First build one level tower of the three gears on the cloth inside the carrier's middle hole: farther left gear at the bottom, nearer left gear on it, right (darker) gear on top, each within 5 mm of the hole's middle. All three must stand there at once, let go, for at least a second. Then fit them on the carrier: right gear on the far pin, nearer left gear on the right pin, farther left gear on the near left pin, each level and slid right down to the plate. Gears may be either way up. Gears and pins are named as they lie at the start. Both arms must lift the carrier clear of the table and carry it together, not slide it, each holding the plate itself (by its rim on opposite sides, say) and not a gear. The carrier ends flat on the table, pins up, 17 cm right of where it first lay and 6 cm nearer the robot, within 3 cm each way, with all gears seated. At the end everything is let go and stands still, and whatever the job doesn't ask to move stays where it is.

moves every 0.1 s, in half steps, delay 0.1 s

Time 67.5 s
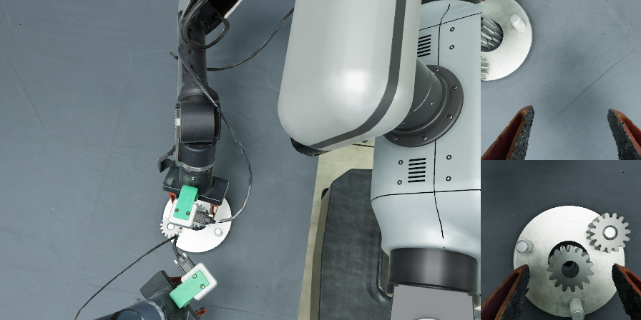C572 R479731300489591459404500527060 L480722260533590527563500422055

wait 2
R500504498
R501510494
R503512491
R503510491498498500500
R503508491
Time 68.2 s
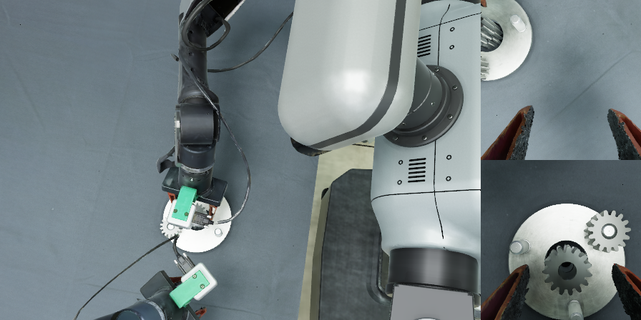C572 R478733300488591460404500528060 L480722260533590527563500422055

R503508495
R503508495
R501508496
R501508496
R501508496
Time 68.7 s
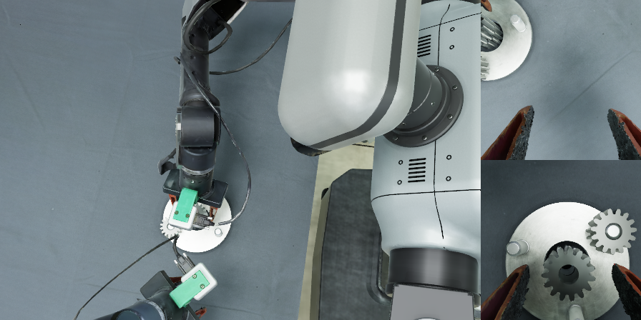C572 R479735300488591460404500528060 L480722260533590527563500422055

R503506495
R503506495
R501508496
R501508496
R501506496
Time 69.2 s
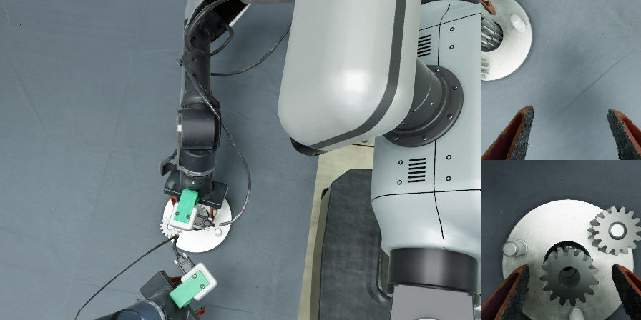C572 R479737300488591460404500528060 L480722260533590527563500422055

R501504496
R501504494
R501502494498498500469
R503500495498498500469
R501500496500498500483
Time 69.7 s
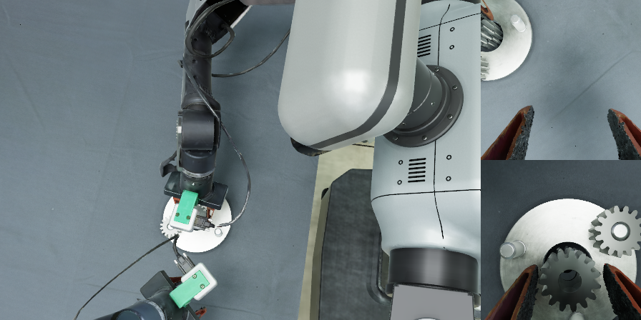C572 R479738300489591460404500528045 L480722260533590527563500422055

R502500498500498500488
R501498496500498500488
R502500498500500500488
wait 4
R501488504
R497476509
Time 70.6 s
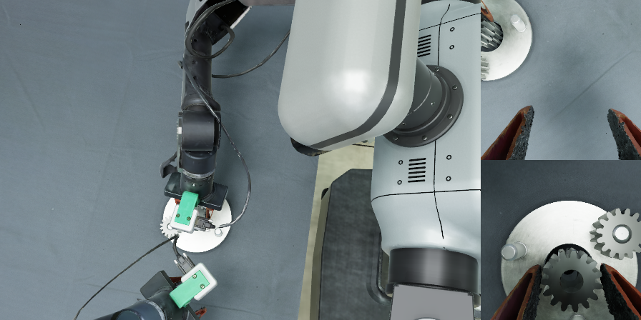C572 R479738300489591460404500527042 L480722260533590527563500422055

R497478509
R493474509500492502490
R496472513500482502490
R493474509498486502490
R491484518498484502490
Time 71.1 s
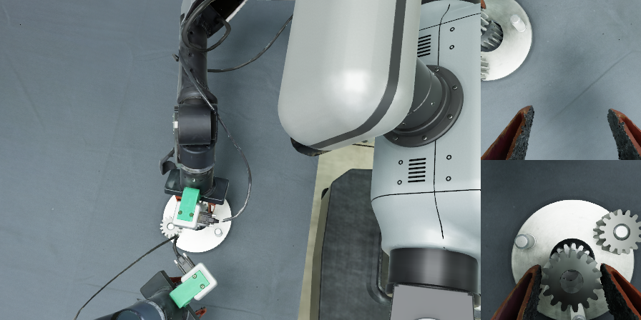C572 R480735301492591459402501521042 L480722260533590527563500422055

R494492525500476502490
R491494528500480502490
R488494526500484502490
R492494526500482500490
R494494523500482500490
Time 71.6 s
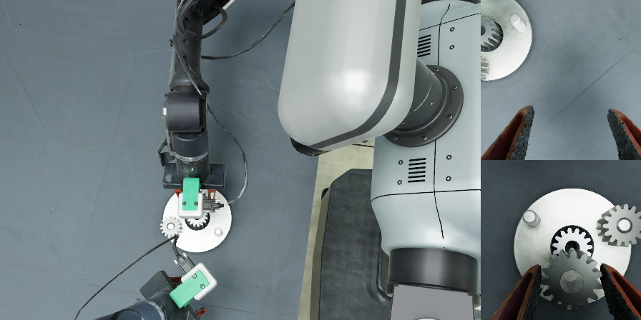C572 R480733305499591458400500502042 L480722260533590527563500422055

R493494519500488500490
R493496517500492500490
R494496515498492502490
R495496517498494502490
R495494517500496500490
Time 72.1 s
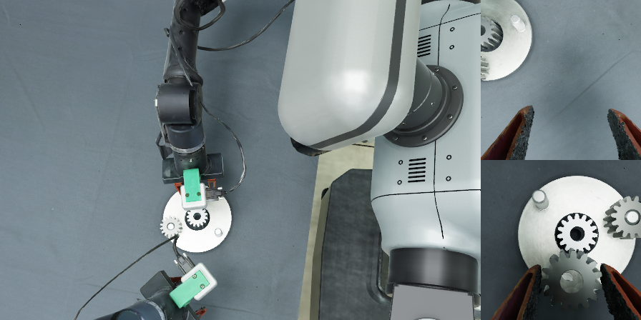C572 R480733309505591458401500488042 L480722260533590527563500422055

R494494513500496500490
R494494511500496502490
R496496511500496500490
R494496511
R493498509
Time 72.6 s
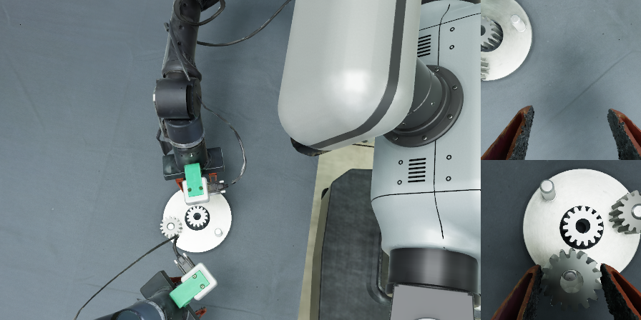C572 R481733311508591459401501484042 L480722260533590527563500422055

R493500509
R495502509
R497504507
R497504507
R497504507
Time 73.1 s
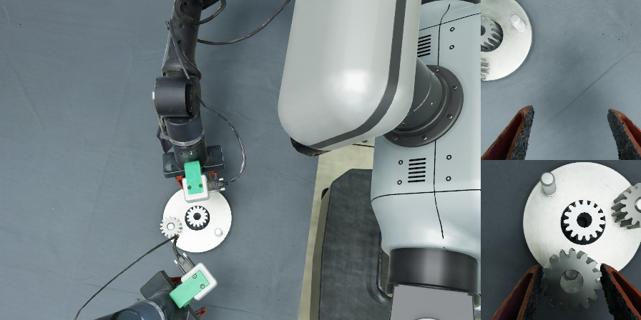C572 R481734312508591459401501484042 L480722260533590527563500422055

R495504509
R495504507
R495502505
R496500503
R496498503
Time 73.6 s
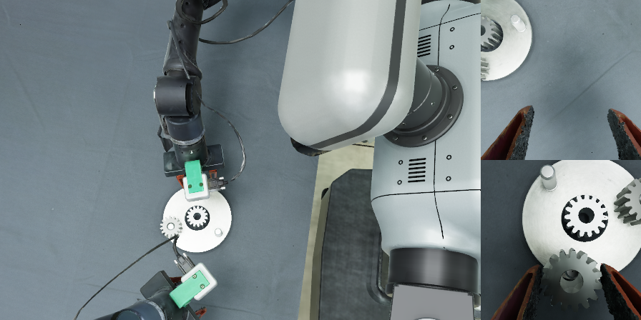C572 R481735313508591459401501484042 L480722260533590527563500422055

R496496503
R494496503
R494498503
R496498503
R496496501
R496498501
hold
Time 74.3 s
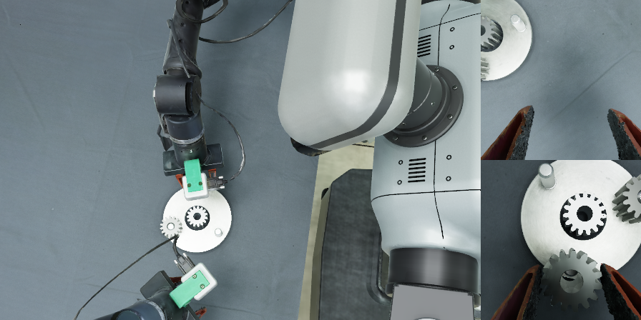C572 R480735314507591459401501484042 L480722260533590527563500422055

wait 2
R502502500
R502504498
R501508496498498500490
R503508493
R505506495
R503506495
R504508497
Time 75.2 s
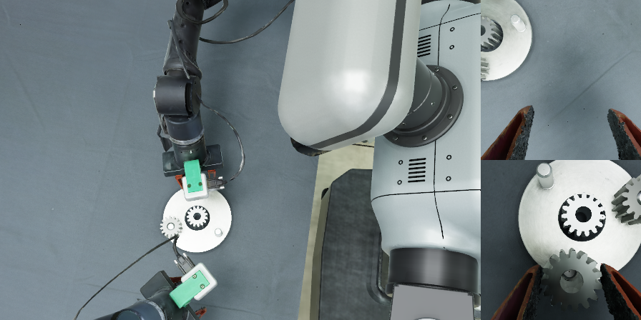C572 R480736313507591458401500483042 L480722260533590527563500422055

R503506495
R503504495
R503502495
R503502495
R503502495
R503502495
R504500497
hold
R502506498
R500510500
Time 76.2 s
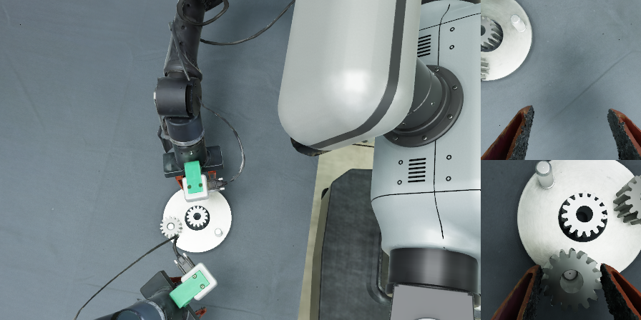C572 R480737313507591458401500484042 L480722260533590527563500422055

R502510498
R502508498
R502506500
R500508500
R500508500
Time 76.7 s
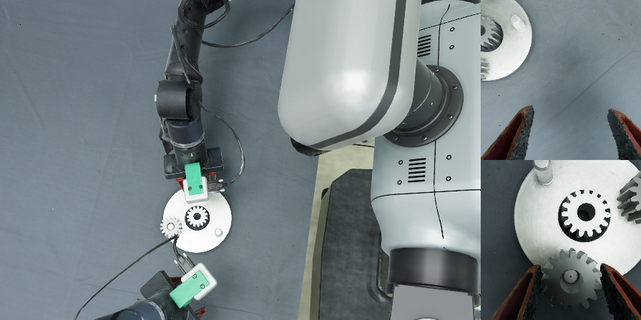C572 R480739313507591458401501484042 L480722260533590527563500422055

R502508500
R502506500
R500506500
R500506500
R500508498
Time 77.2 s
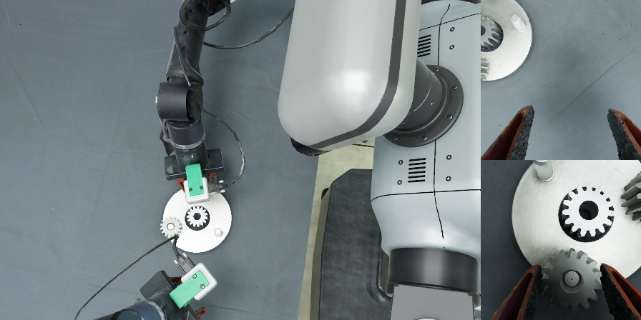C572 R480741313507591458401500484042 L480722260533590527563500422055

R502508498
R502508500
R500506500
hold
hold
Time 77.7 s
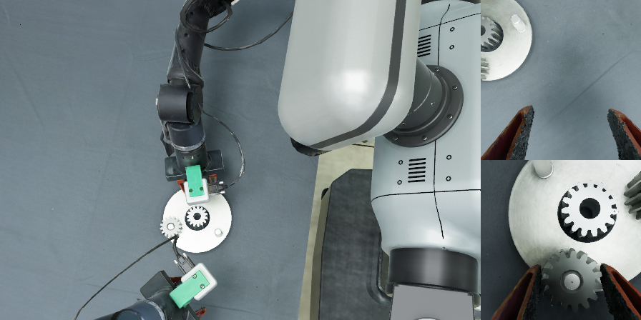C572 R480743313507591458401500484042 L480722260533590527563500422055

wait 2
R500502500500500500514
R500502500500500500513
R500502500500500500509
R501502504
R501502504
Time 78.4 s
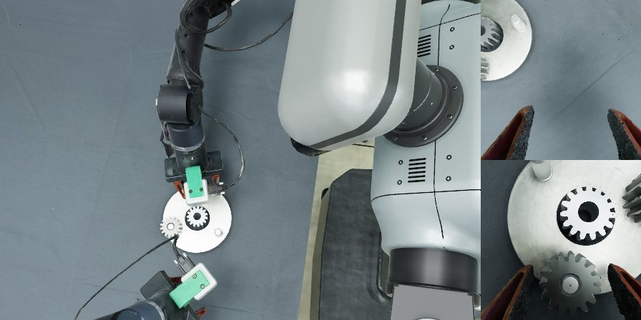C572 R480743312507590458401500483054 L480722260533590527563500422055

hold
R501490506
R500478510502502500500
R499478508
R495474507
R499470504
R499466504
R499476504
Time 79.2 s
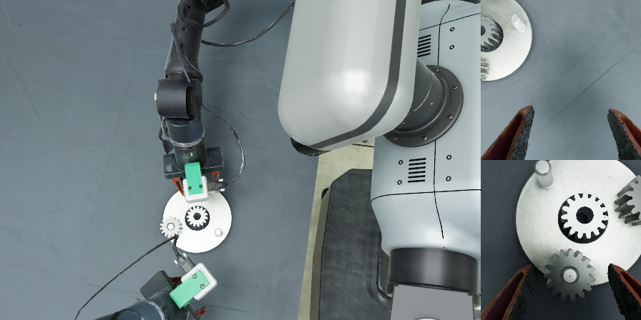C572 R480737313507590458401500484054 L480722260533590527563500422055

R499488504
R499496504
hold
hold
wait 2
R513498514502494500500
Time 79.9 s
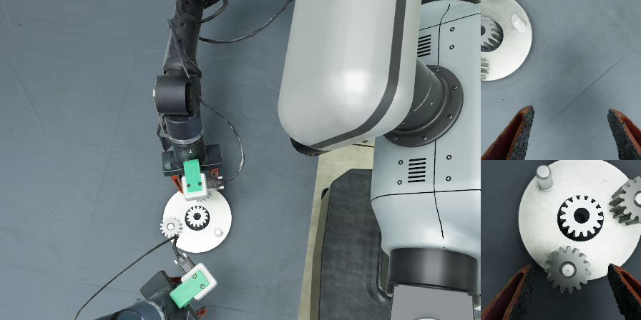C572 R480735313507591458401500484054 L480722260533590527563500422055

R543496550509478503500
R574494589513460506500
R590490611515452506500
R585488607512458502500
R561492575508472501500
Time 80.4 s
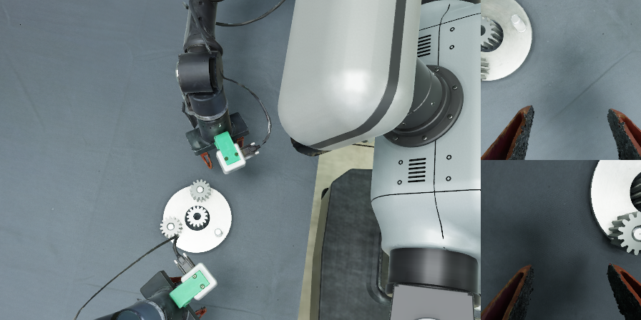C572 R494733330514594470411499455054 L480722260533590527563500422055

R528498534504490499500
R510500509
R504502499
hold
R502502498
R502500498
R502500498
L498508525
L497516551500498500500
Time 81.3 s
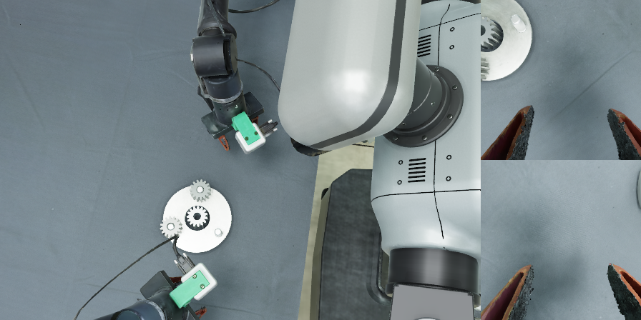C572 R500732337516595474414500448054 L480722260533590527563500422055

L499518575
L502518585
L503514579
L503516579
L502516581
